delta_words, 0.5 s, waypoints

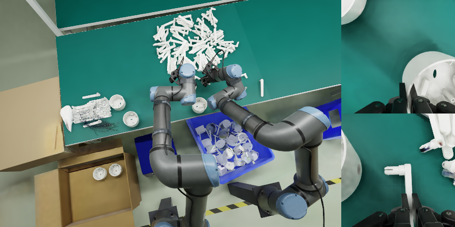R 207 1201 565, -43 87 26, 51 0 86, 7. L 93 1161 464, 4 100 5, 55 -7 83, 5. Camera 1231, 0 96 27, 100 0 0

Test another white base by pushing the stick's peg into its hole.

R left 6 up 4 near 10 cw 1 close 7 L right 6 down 18 away 10 tipaway 0 open 15
